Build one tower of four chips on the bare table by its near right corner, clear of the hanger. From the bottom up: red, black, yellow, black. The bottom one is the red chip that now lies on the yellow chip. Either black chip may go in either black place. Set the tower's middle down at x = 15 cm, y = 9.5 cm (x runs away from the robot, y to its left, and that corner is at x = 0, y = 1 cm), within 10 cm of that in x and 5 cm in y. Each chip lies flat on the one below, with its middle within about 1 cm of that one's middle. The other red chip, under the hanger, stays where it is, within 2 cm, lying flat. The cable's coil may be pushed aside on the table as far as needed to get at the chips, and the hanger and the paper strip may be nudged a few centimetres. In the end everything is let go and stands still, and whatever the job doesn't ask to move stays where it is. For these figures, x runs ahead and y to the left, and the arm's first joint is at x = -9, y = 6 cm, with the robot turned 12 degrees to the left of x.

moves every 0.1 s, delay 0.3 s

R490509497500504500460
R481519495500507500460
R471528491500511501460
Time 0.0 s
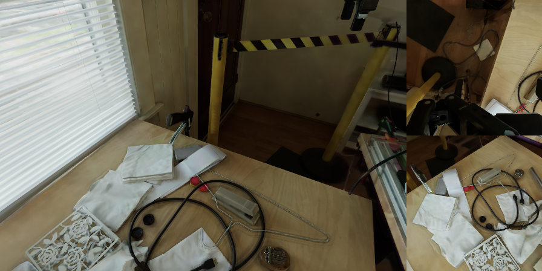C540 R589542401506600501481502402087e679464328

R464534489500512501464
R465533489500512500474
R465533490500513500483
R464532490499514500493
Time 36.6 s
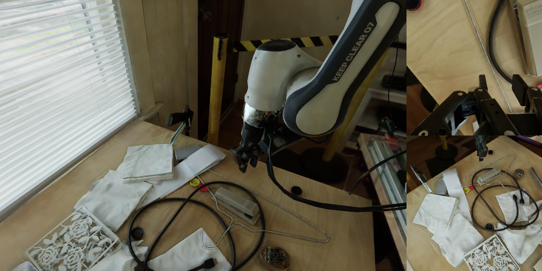C540 R534629368497600501416498445038e600472349

R465504501499493497500
R462506501499493497500
R456506501499491497500
R454508501499493497500
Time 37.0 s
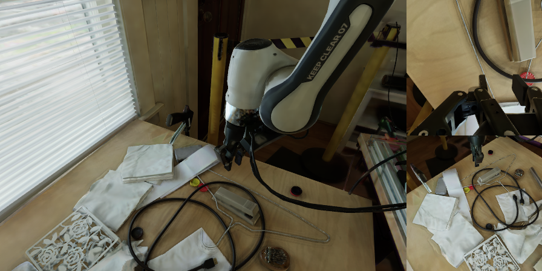C540 R523629370497600501420498441038e596476349

R457509501499494497500
R463510501499495498500
R470509500500496498500
R479507499500497498500
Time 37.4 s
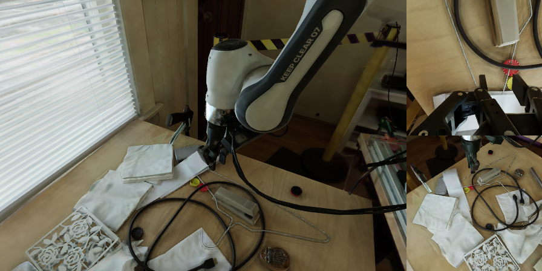C540 R511630371498600500423498437038e590481350

R484505497499497497500
R486504496499497497500
R487503496499497497500
R488503496499497498500
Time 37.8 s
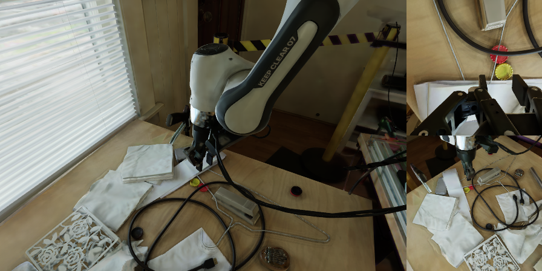C540 R503633372497600501423498436038e585486351

R489504496499497498500
R490504496499498498500
R490504495499498497500
R493502495499498497500
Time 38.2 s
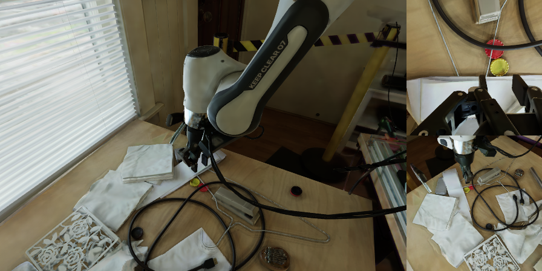C540 R499634373497600501424498435038e583489351

R495500495499498497500
R497499494499498498500
R498498494499498498500
R499498494499498498500
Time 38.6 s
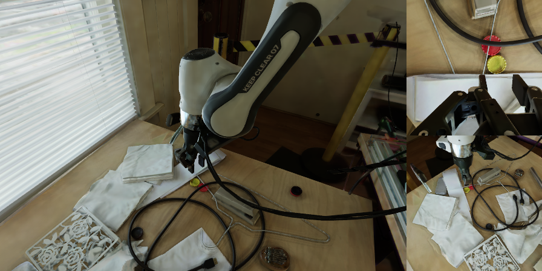C540 R497635373498600501424499435038e582491352

R499498494499498498500
R499498494
R499499496
R500500498
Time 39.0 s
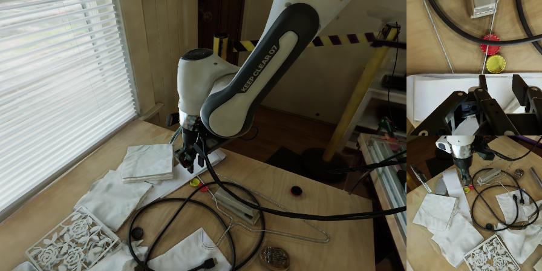C540 R497635373498600500424499435038e581491352

hold
hold
hold
hold
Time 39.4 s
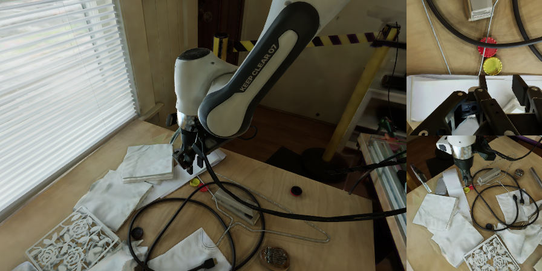C540 R496635371500600500425500434038e581491351

hold
hold
hold
hold
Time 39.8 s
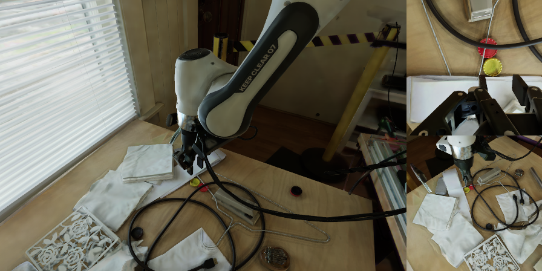C540 R497635371500600499425499434038e581491351

hold
hold
R499510499501501500476
R498519498501503500476
R498520498500503500479
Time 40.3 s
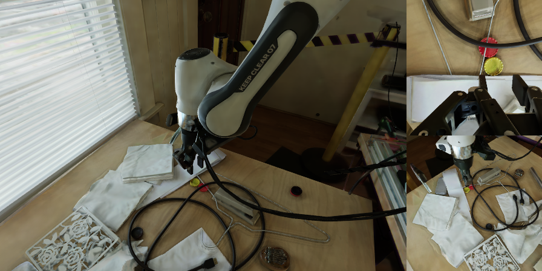C540 R497635372500600500425499434038e581491351

R496523499500503501488
R495522501501503502500
R494520501501503502500
R494517501501503502500
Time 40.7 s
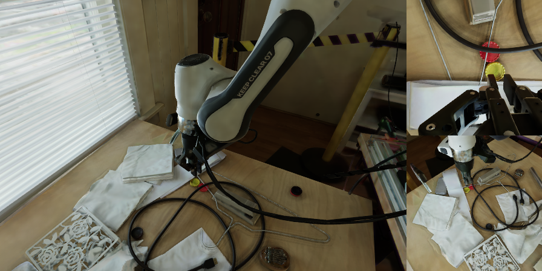C540 R498639371501600499425500434015e580493351

R494514501501503502500
R494512501501503502500
R495511501501503502500
R495509500501503502500
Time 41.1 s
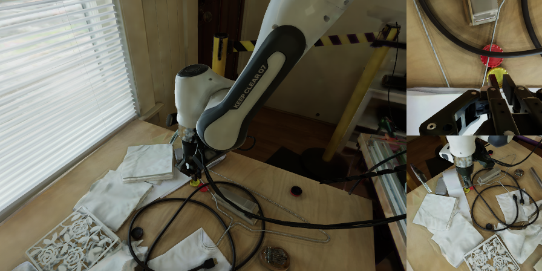C540 R497644371502600499424501435014e577497351

R495509500501503502500
R495508500501503502500
R495506500501503503500
R496504501501503503500
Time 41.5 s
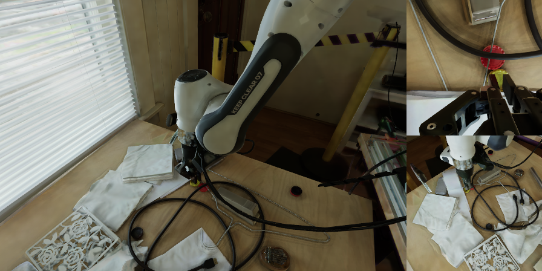C540 R497647371502600499424501435014e576499351

R496503500501502502500
R497502500501502502500
R496501500501502502500
R497501500501502502500
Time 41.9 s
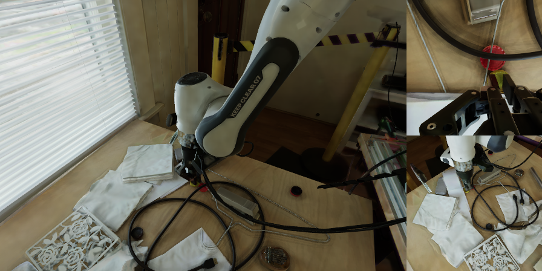C540 R497649371501600499424501435014e575500351

R497501500
hold
hold
hold
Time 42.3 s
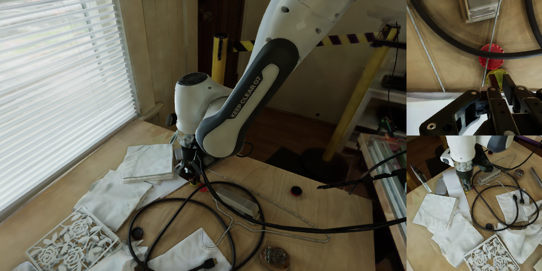C540 R496649371501600500424500435014e575501351

hold
hold
R501500500500500500525
R501500500500500500525
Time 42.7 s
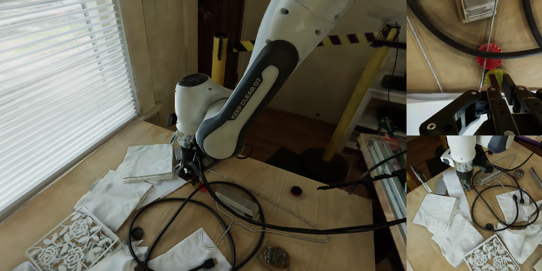C540 R496649371500600500423500436014e575501351

R501501500500500500523
R501501500500500500513
R502503500
R502505500
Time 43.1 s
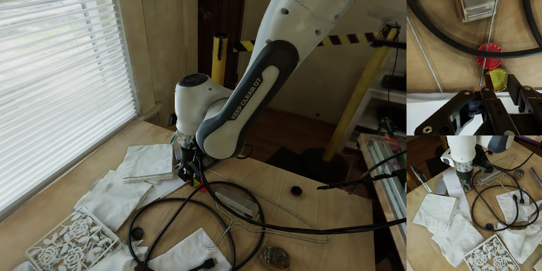C540 R496649371499600500423500437030e575501351

R502505500
R501505500
R501503500
R501502500
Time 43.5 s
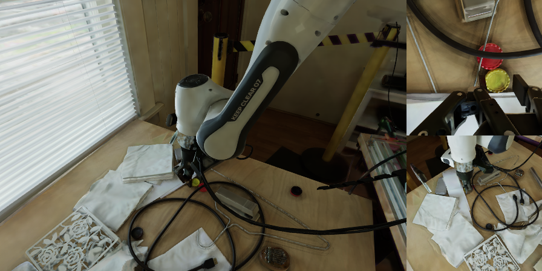C540 R496650371499600500423500436039e575501351

hold
hold
R500501500500500500461
R500501500500500500461
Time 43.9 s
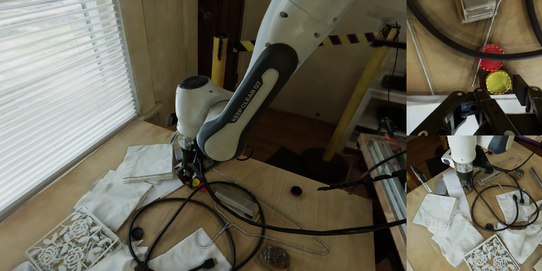C540 R496650371499600500423500436039e575502351

R500501500500500500463
R500500500500500500470
R500500500500500500470
R500500500500500500470
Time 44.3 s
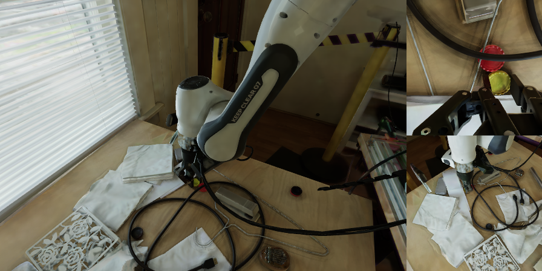C540 R496651371500600500423500436030e575502351

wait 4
R500486500
R500471500
R514457498
R530445496
R548449494
R559456493
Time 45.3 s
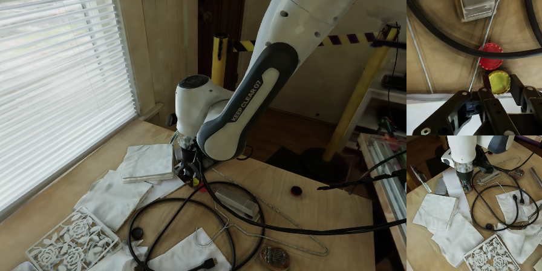C540 R495649371499600501423499436030e576500351

R563465493
R550475495
R549480495
R550482495
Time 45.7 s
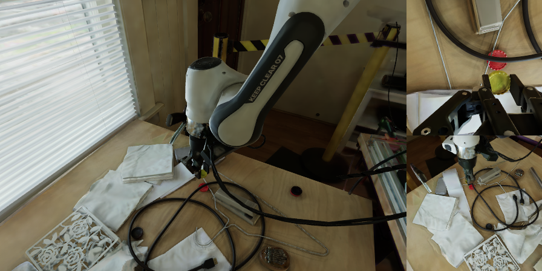C540 R502639370499600500422499437030e581491350

R554483495
R544484497
R546484497
R548485497
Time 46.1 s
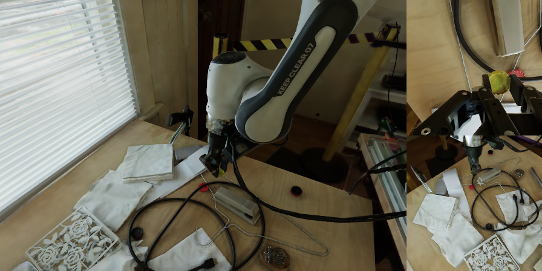C540 R515635369500600500422500437030e588483350

R553486496
R543486497
R544487497
R546488497
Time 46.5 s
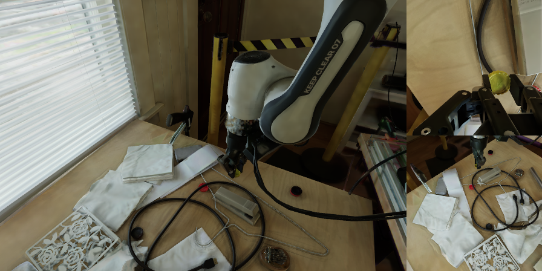C540 R527634367500600500422500438030e593478349

R552490497
R542490498
R543492498
R544494498
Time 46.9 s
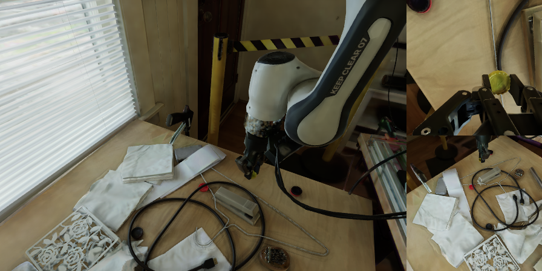C540 R538634366500600500422500438030e597474349

R550496497
R540495498
R540498497
R540501496
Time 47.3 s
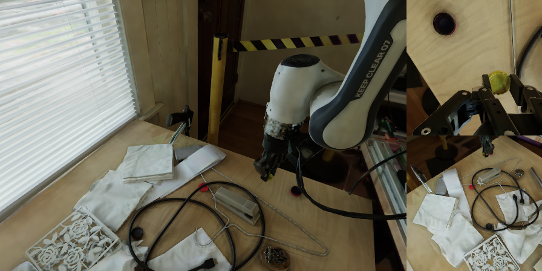C540 R552635365500600501422501438030e601472349

R541503496
R534502497
R527506499
R520510499
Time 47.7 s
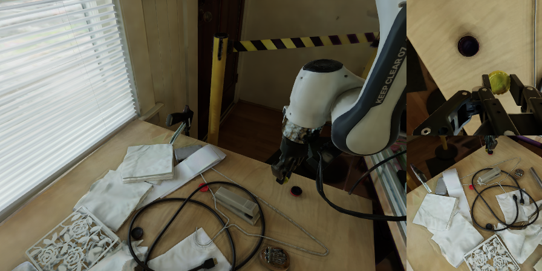C540 R562637364500600501422501438030e602471350

R517513500
R515514500
R513513501
R509511501
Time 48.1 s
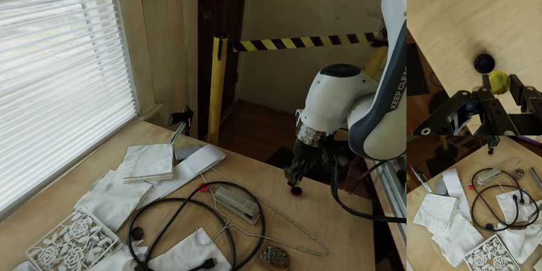C540 R571640363499600500422500438030e602472352

R506510502
R504509502
R502510503
R500510503
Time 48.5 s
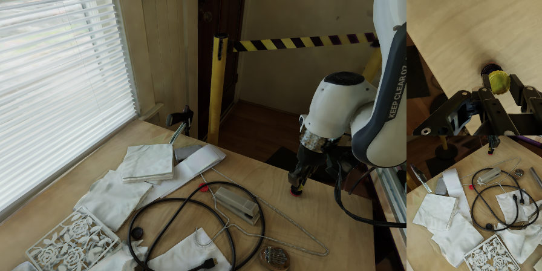C540 R574643362500600500422500438030e598475354

R499507504
R499505504
R499502504
R499501504
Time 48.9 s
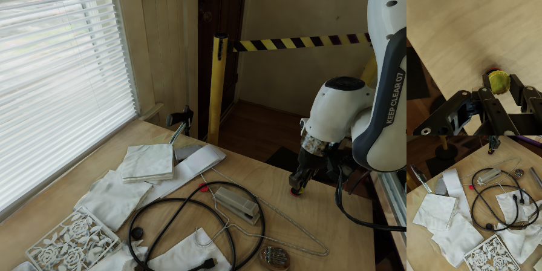C540 R575646362500600500422500438030e595478355

R500500504
R500500504
R500500503
R500500502
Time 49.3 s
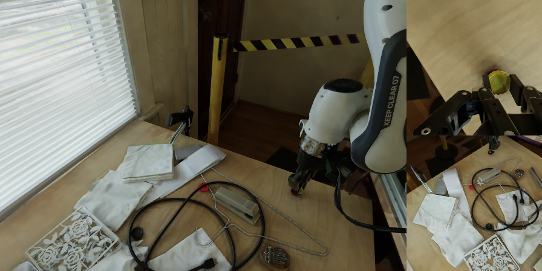C540 R575647362500600500422500438030e594479356

hold
hold
hold
R500500500500500500514
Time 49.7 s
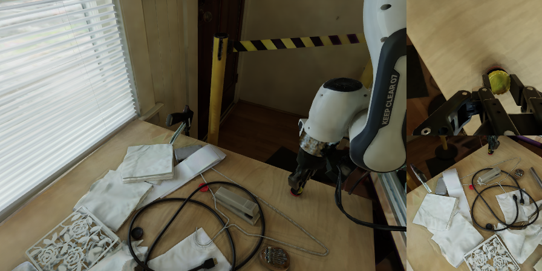C540 R575647363499600500423500436030e594479357

R500500500500500500510
R500499501500500500510
hold
R497485500
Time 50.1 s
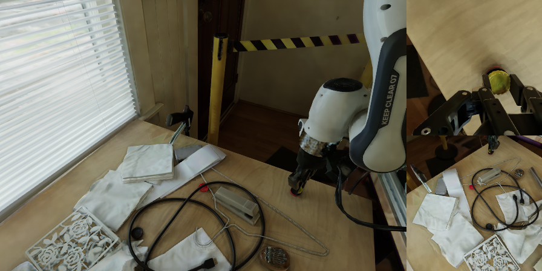C540 R575647363499600500423500436032e594479357

R494471499
R478459493500503500500
R463450487499505499500
R455454482499507499500
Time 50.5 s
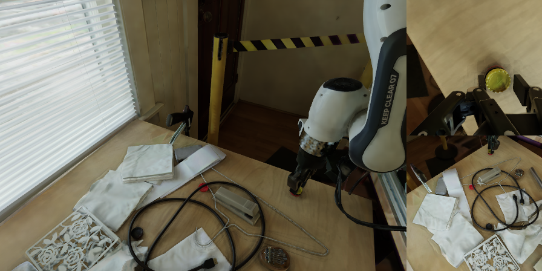C540 R574647363499600500423500436040e594479357

R453461480499509499500
R456470481500511499500
R471481487500509498500
R471487489500510498500
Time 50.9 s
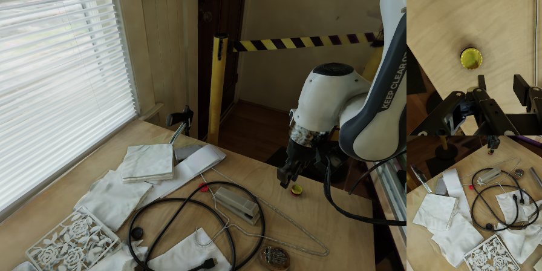C540 R563637361498600500421499439040e602471349

R469490490500510498500
R462490489499512497500
R470493490499510497500
R467496490500510497500
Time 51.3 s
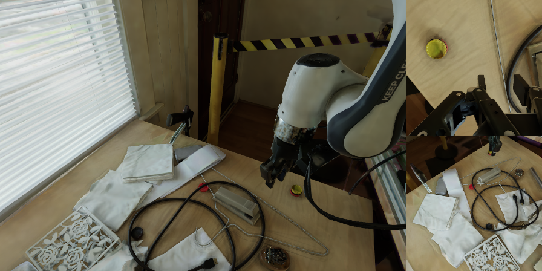C540 R552631357497600500417498444040e605468344

R465499490500510497500
R460499488500511497500
R468500491500509497500
R466501491501510497500
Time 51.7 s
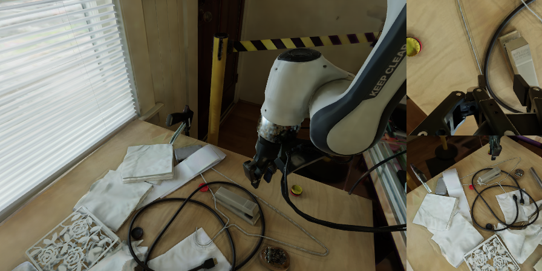C540 R542628353497600500413497451040e604469341

R464502491501511497500
R459501489501512497500
R467502491501510497500
R465502491501510497500
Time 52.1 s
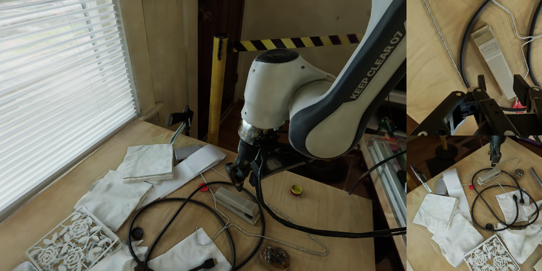C540 R531627350497600499409497458040e600471339

R463503491501510496500
R457503490501511496500
R465502492501509497500
R464504492501510497500
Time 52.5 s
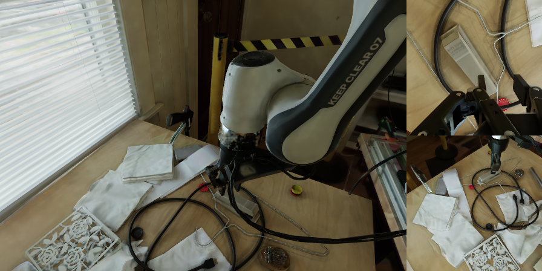C540 R518627346497600499406497467040e595475336

R463504492501511497500
R457504491501512497500
R465503493501510497500
R463504492502510497500
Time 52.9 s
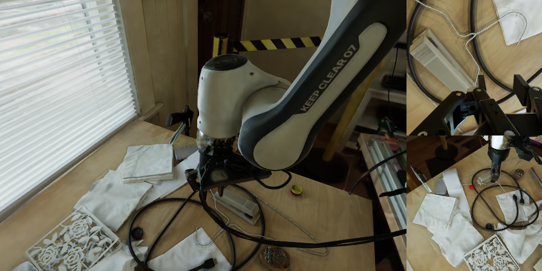C540 R507627342497600499403497474040e590480334

R461505492502510497500
R456505490502511497500
R464505492502509497500
R463506493502509497500
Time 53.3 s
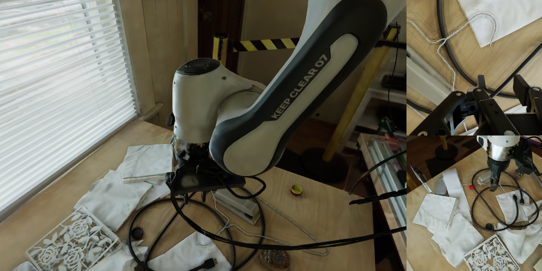C540 R496628339497600498402497482040e585485332

R460507493502509497500
R455507491502510497500
R463505493502508498500
R463507493502506498500
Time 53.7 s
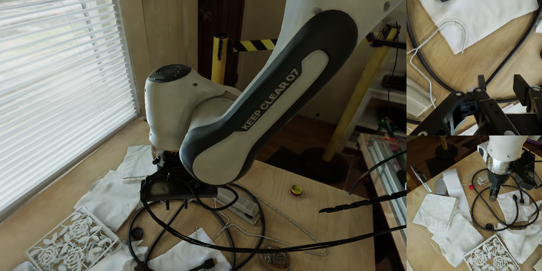C540 R485629335498600498401497489040e580492330

R465507494503504497500
R466507494503503497500
R468506495503503498500
R476505497503503498500
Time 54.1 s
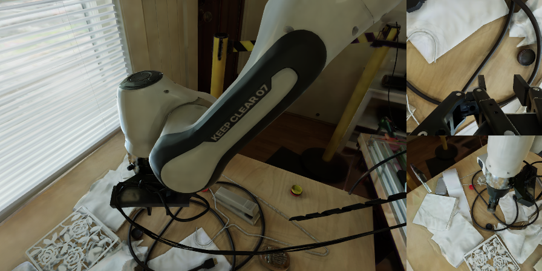C540 R474631332498600497400497495040e575500329

R481504499503503498500
R484503500503503498500
R486502501503503498500
R487502501503503498500
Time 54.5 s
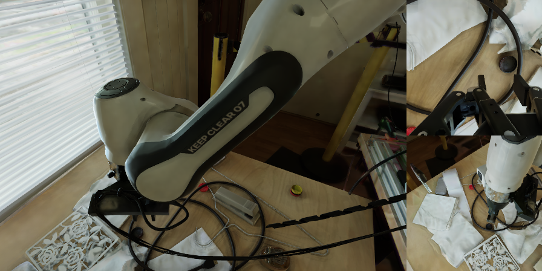C540 R467633330498600497400498495040e571507328

R488501501503502497500
R489501501503502497500
R489501502503503498500
R491501503503503498500
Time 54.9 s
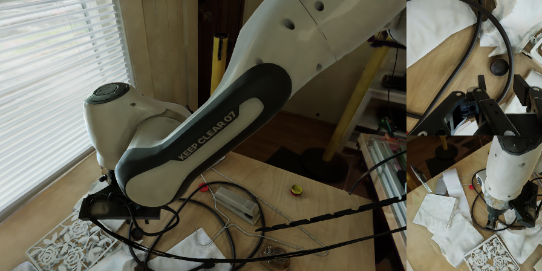C540 R463635329498600498400498495040e569513328

R494500504503503498500
R496499504503503498500
R498497504503503498500
R499497504503502498500
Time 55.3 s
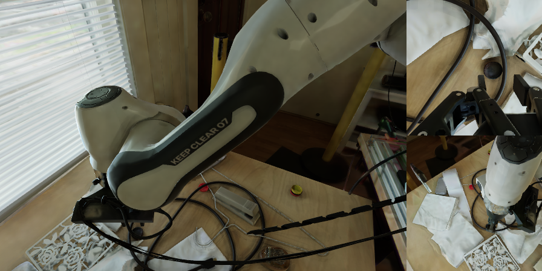C540 R460636328498600498400498495040e568516328

R500496504503502497500
R501496504503502497500
R500497504503502498500
R500499503503501499500
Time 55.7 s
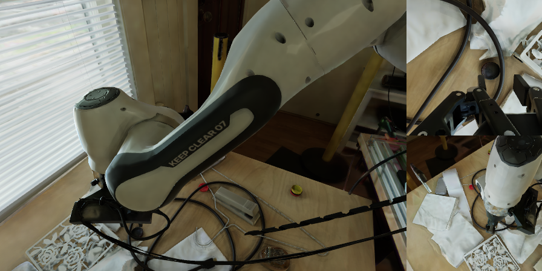C540 R459636328498600498400498495040e568517328

hold
hold
hold
hold
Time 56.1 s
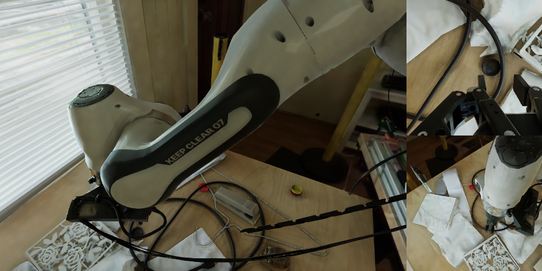C540 R459635329500600499400500497040e568518328

hold
hold
hold
hold
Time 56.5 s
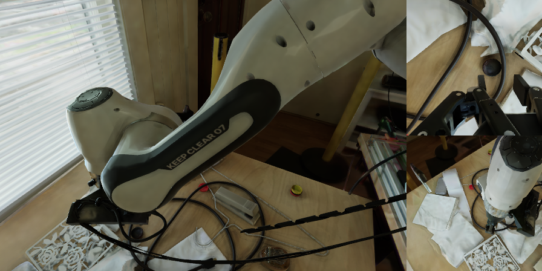C540 R459636329500600501400500497040e568519327

hold
R501509500499500500469
R501518501499500500469
R501519501499500500472
R499522501499500501482
R496521500499500502491
R494519499
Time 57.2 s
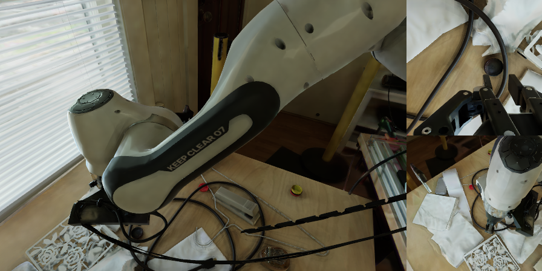C540 R460636329500600501400500497028e568519327

R493517499
R493515499498500503500
R493513499498500503500
R493512498498501503500
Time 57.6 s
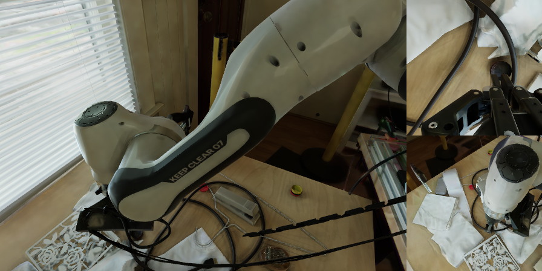C540 R461643330502600502400502497009e567523327

R493510498498501502500
R493510497498501502500
R493509497498501502500
R494507497498501502500
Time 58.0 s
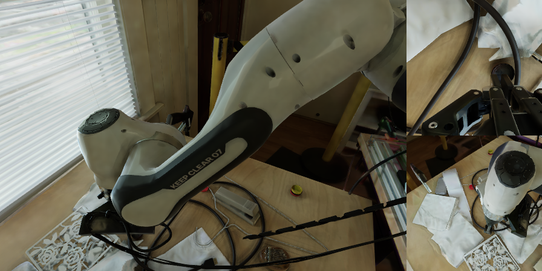C540 R461646330502600502400502497009e566525327

R494505498498501502500
R495504498498501502500
R495503498498501502500
R495503498498501502500
